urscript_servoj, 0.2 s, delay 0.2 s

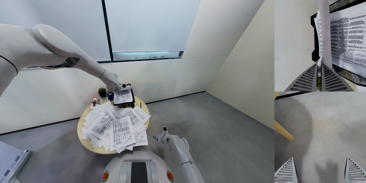R joints -67 1 1 -102 0 -55 0, 425 -227 -89, 49 0 -87, -2 -100 -1, 119. L joints -62 17 151 -88 -83 34 29, 775 242 288, 80 19 -56, -55 -13 -83, 8. Base. Camera 47 24 756, 82 -2 -58, -1 -100 2
servoj([-1.1762, 0.0198, 0.0091, -1.7730, -0.0010, -0.9595, -0.0059]) # right
rq_move(3) # right
servoj([-1.0836, 0.2972, 2.6315, -1.5354, -1.4552, 0.5895, 0.5112]) # left
rq_move(238) # left
set_base([0.000, 0.000, 0.0000])

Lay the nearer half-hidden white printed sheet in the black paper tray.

servoj([-1.0605, 0.3019, 2.6283, -1.5696, -1.4747, 0.5932, 0.5671]) # left
rq_move(245) # left
